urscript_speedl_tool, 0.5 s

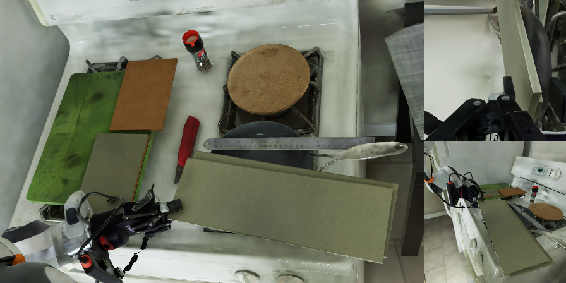R -303 812 338, 98 5 21, -6 100 2, 36. Camera 901, -24 84 49, 96 28 0

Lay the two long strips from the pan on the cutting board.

speedl(in_tool([-0.001, 0.001, 0.001, 0.00, -0.01, 0.00]), a=5)
rq_move(151)
